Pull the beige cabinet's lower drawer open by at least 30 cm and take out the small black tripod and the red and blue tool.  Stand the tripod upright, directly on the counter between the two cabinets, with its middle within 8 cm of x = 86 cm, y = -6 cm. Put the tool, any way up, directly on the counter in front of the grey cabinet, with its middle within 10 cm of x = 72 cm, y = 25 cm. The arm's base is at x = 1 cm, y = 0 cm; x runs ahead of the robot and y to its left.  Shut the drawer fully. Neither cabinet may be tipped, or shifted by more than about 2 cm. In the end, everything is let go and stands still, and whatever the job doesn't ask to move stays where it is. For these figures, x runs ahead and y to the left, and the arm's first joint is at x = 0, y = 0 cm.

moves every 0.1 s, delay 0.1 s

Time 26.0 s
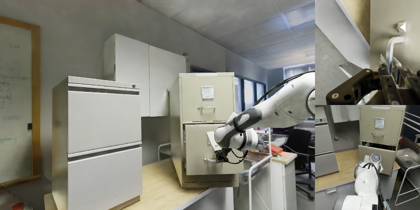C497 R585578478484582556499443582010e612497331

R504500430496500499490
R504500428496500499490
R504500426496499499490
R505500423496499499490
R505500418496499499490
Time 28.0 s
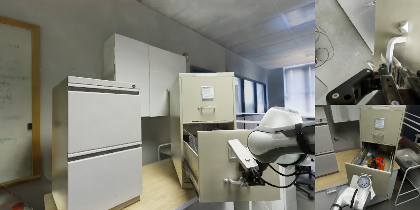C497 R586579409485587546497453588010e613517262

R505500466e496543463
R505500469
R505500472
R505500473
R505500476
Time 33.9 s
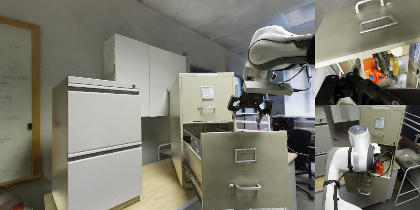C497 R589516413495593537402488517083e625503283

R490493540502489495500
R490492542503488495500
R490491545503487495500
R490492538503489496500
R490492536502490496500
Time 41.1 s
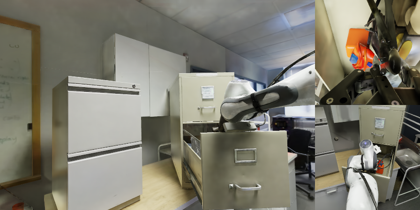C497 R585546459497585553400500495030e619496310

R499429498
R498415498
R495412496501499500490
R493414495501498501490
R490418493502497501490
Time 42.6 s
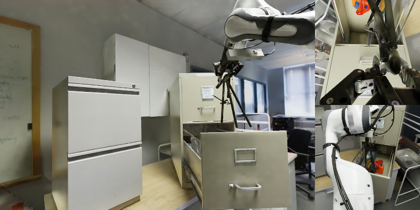C497 R582464441497575566400499496030e615495314

R495497517499498498490
R495499515499498498490
R496498511499498498490
R497496508
R498495505
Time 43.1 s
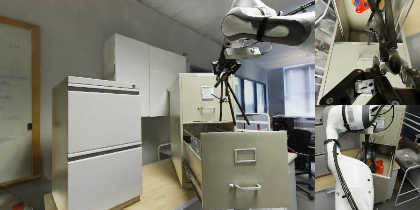C497 R581465445497576565400500496030e614495319

R499495501
R500496499
R500498497
R500500498
R500501499
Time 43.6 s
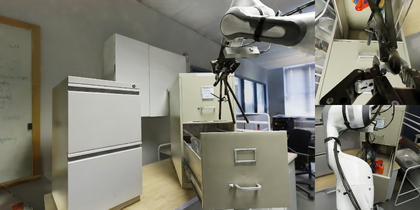C497 R580463446497576565400500495030e613495322

R500502499
R500502499
R500502499
R500502499
R500502499
R500502499
R500502499
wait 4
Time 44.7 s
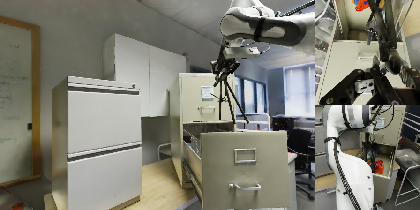C497 R580464446497576565400501495030e613495321

hold
hold
hold
hold
hold
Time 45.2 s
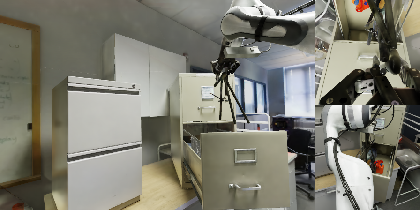C497 R580464445497576565400501495030e613495321

hold
hold
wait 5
R487500492500496500490
R475500484500492500490
R463500476500489500490
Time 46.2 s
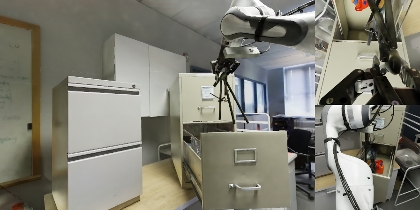C497 R578463445496576565400501493030e613495320

R470500478500490500490
R469501476500489500490
R467502475499487501490
R462502473499486501490
R470502478499488500490
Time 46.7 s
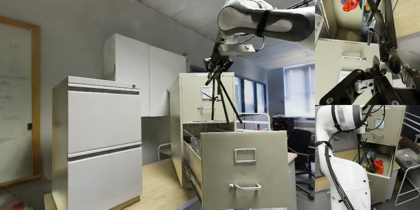C497 R565463436489575565402501482030e613495317

R469502478499488500490
R467502477499486500490
R461502474499485501490
R470501479499487501490
R469501477499487500490
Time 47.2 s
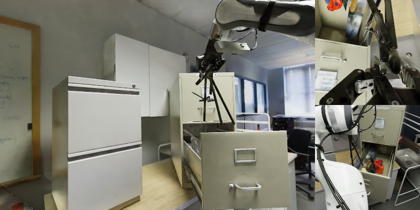C497 R552463428480575563405501469030e613495314

R467501476499487500490
R461501473499485500490
R469501479499488501490
R469500478499487501490
R468500477499487501490
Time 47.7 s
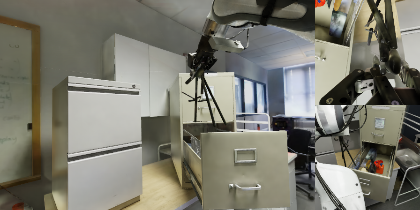C497 R540463420473575560409501458030e613495313

R462500474499485500490
R470500479499488500490
R468499479499487500490
R466499479499486501490
R460499476499485501490
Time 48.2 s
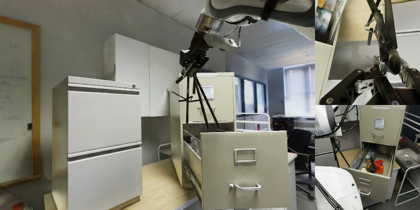C497 R529464412466576556415502447030e612495312

R467498482499487501490
R465498482499487501490
R463497482499486501490
R458497479499485501490
R466496484499487501490
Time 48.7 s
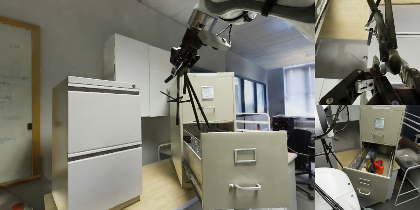C497 R516465403459576551423502436030e611495312

R464498484499486501490
R462500484499485501490
R456502481498484501490
R465501486498487501490
R464506488498486501490
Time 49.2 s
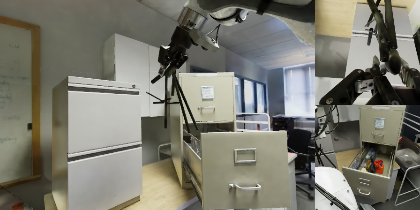C497 R503467396454576546432503427030e609495314

R464511491498486501490
R460517490498484500490
R468515493498487500490
R469520495498488500490
R470524496498488500490
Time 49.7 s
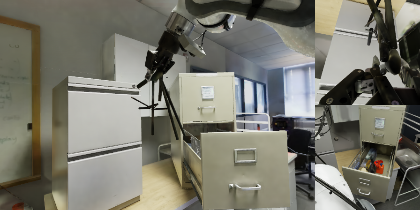C497 R491473392449577539442502419030e606496317

R468530496499487500490
R475524497499489500490
R475526498498489499490
R474528498498488499490
R470531498498487499490
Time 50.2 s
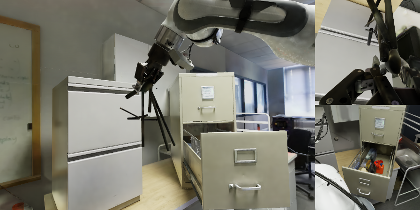C497 R482484391447578533451503413030e605496318

R476525499498489500490
R475526499498489500490
R473527498498489500490
R470530497498487500490
R475523498498489501490
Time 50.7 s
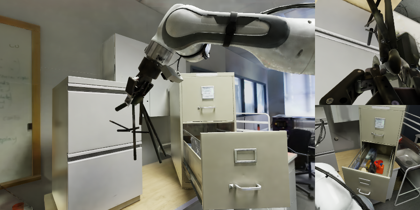C497 R472496391445580526462504408030e603496321

R474525498498489501490
R474526499498489500490
R470530498498488500490
R475523498498490500490
R474524499497490501490
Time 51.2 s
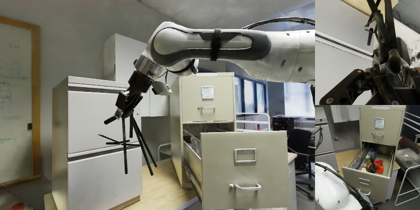C497 R463508390445581520472504404030e599497324

R473525499497489500490
R470529499498488500490
R475522499498490501490
R473523500498489501490
R472525500498489500490
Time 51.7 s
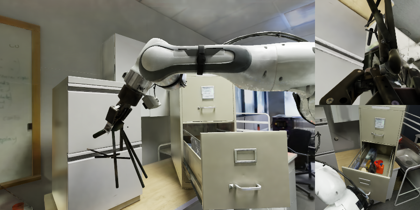C497 R454519389444582514482504402030e594499329

R469528500497488500490
R474521501497490501490
R471521502497490501490
R469521502498489501490
R466524502498488501490
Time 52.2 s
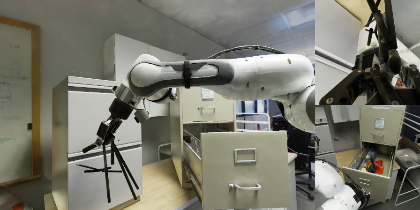C497 R446531388445583506493503400030e588502335

R471518503498490501490
R470520505498490500490
R469521506499490500490
R466525505499489500490
R472519505499491500490
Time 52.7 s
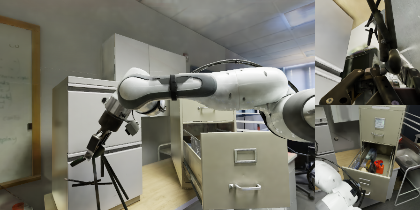C497 R436542386446584499504502400030e581507341

R471522506499491500490
R470523508499490500490
R468527508499488500490
R467532509498487500490
R468536510498487500490
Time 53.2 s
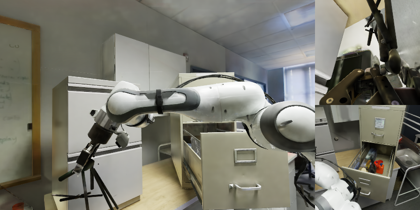C497 R427554386448585493516502401030e572514347

R472535511498487500490
R475535513498487500490
R478534514498487500490
R481530515498487500490
R486519513498491500490
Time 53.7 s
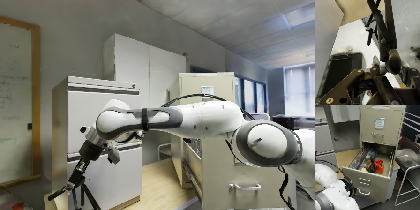C497 R419570388450586485530501405030e563525353

R488515512499492501490
R490512510499493501490
R492511508499493501490
R494511508499494500490
R495510508499494500490
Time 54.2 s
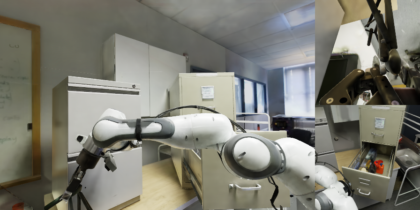C497 R415577390451585482536501407030e558533356

R496507508499495500490
R498506507499496500490
R499505506499497500490
R501506505
R501505505
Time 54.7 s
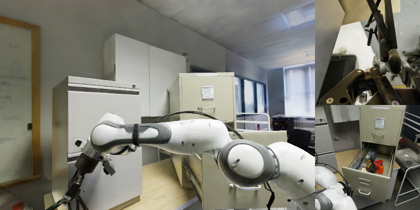C497 R414581391452585480539501408030e555537357

R501502505
R501500505
R501500505499499501528
R501500505499499501528
R501500505499499501528
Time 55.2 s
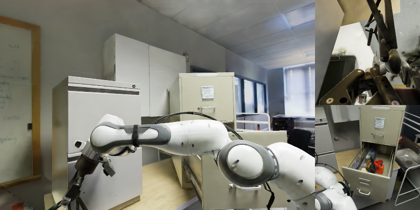C497 R413581391452585480539501408037e555537357

R502501505499499500522
R502501505499499500513
R501502503
R501502500
R501501498
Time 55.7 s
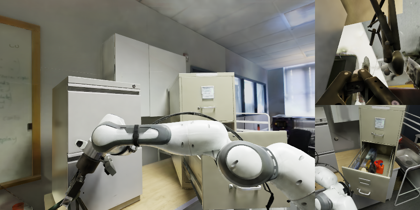C497 R414581392451585480540501408059e555538357

R501500498
R501499498
hold
hold
hold
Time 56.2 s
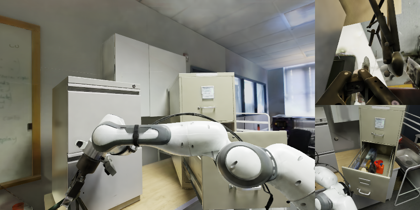C497 R414581392452585479540500408059e556538358

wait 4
R511480504
R523461509
R538446516499505499500
R550438521499510497500
R558445522499517494500
R562457519499523492500
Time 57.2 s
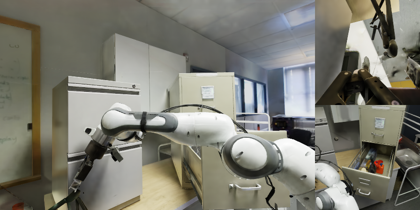C497 R423564399450584481534499406059e562530358

R563467517498526490506
R564474517499528490506
R565476519499530489508
R566475521499531490500
R567474521499531490505
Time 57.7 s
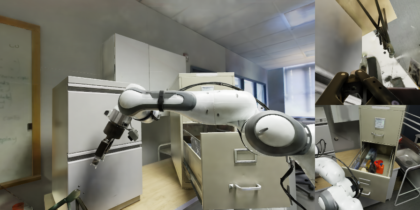C497 R441549406453588493504495400068e574516353

R567473522499531490500
R566472522499531491505
R565472523499531491500
R564472524500531491505
R563472525500531490500
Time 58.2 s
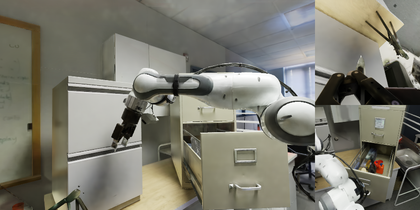C497 R461537414461592504469492405073e583508347

R562472525501531490505
R559470526501531491500
R554471526501529492505
R550473525500527493500
R542478522501523495500
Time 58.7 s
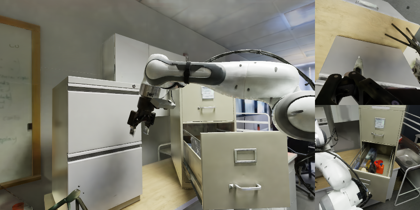C497 R481526421474596513440495421081e587505345

R541481523501523496500
R542483524500524496500
R538486521500522497500
R541487522500523498500
R544488523501524499500
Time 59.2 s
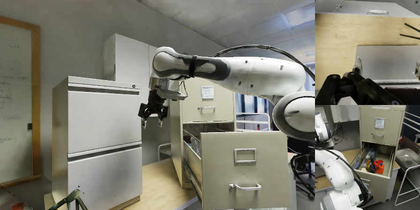C497 R494520427480597516422495437081e589505345

R540491520501522499500
R543493520501523500500
R546497519501524500500
R541500516500521500500
R544503516500522501500
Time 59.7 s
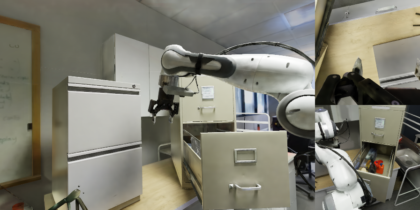C497 R507517434484597520409493458081e593503344

R546504516500524503500
R539505513500521503500
R541505514500522505500
R543505514500523505500
R536505512500520505500
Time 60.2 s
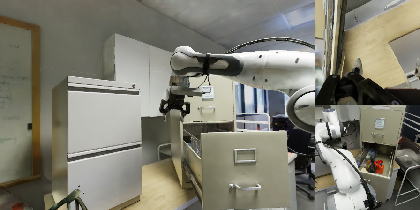C497 R521517440486597522402490481081e598501341

R539506513500521505500
R541506515500523506500
R536506512500520505500
R539506514500521505500
R541505515500523506500
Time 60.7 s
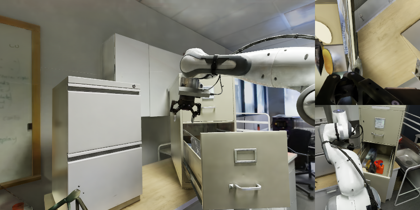C497 R534518446487596523401485503081e603499338

R535505512501520505500
R538505513501522505500
R541505514500523506500
R535505512500520505500
R538505514500521506500
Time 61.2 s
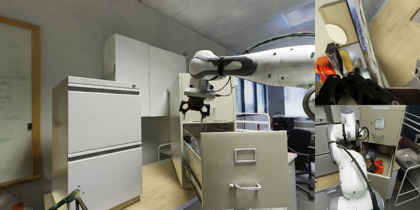C497 R547518451488596526406481527081e606498335

R540505516500523506500
R534505513501520505500
R537505514500521505500
R539505515500523506500
R533504512500520506500
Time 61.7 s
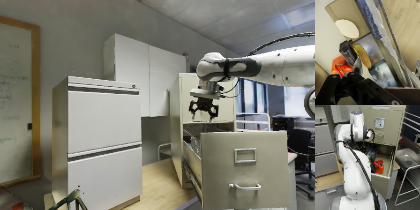C497 R560519457489596527415477548081e609497335

R537504514501521506500
R539504515501523506500
R534504513501520505500
R537505514500521505500
R539505516500523506500
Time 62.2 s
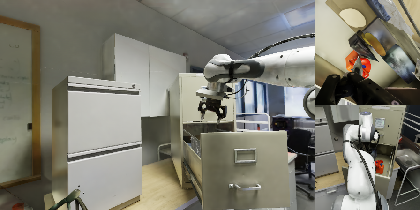C497 R573520462491595528430474566081e610497335

R533505514500520505500
R535509517500521505500
R536514520499522505500
R531515520499520505500
R531522522498520504500
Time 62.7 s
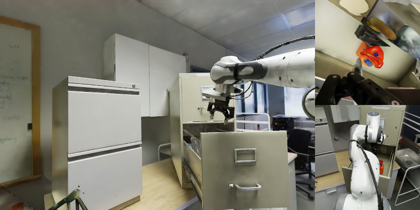C497 R586522467493596528448472581081e612498337

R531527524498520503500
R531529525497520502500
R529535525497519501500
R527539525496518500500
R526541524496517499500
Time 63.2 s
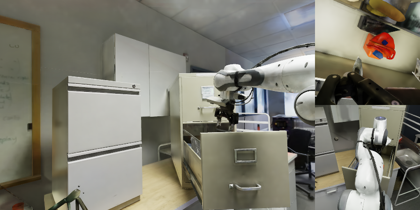C497 R597532473496597524467476591081e612499342

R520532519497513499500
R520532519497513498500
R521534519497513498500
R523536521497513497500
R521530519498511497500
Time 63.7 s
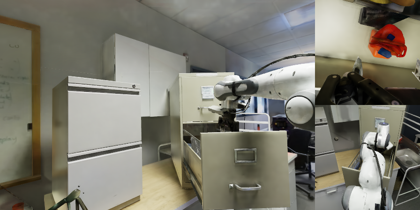C497 R602545478498599517479483596081e612502349

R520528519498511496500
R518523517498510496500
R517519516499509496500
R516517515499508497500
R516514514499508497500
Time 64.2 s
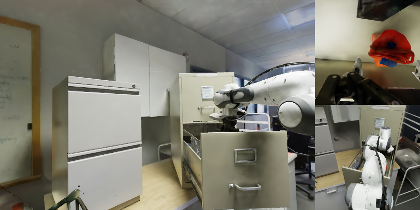C497 R606555481501599512486488598081e612504354

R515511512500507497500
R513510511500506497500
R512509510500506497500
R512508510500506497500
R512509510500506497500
